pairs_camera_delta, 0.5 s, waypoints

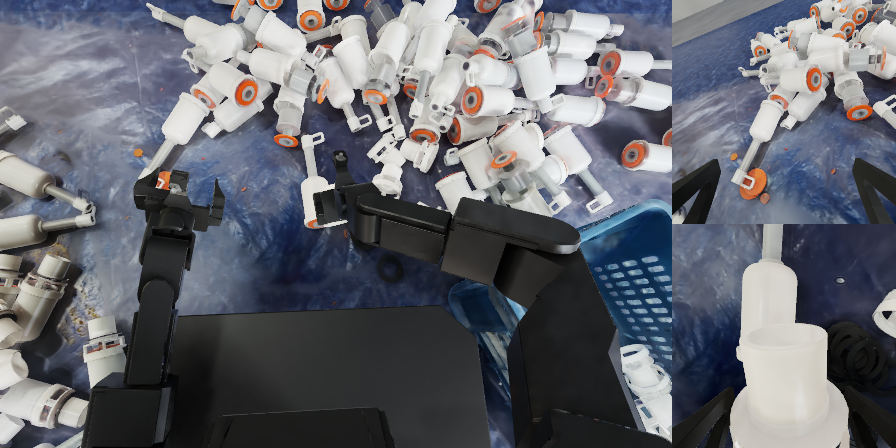R 6 -40 845, -21 2 98, 96 -18 21, 80. L -278 -83 702, -6 -79 61, 94 16 30, 99. Camera 955, 5 -26 -96

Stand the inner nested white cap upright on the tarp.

R: position x=-151 y=+6 z=+25 rotation rx=+25.6 ry=-13.2 rz=-16.5 grip=-2
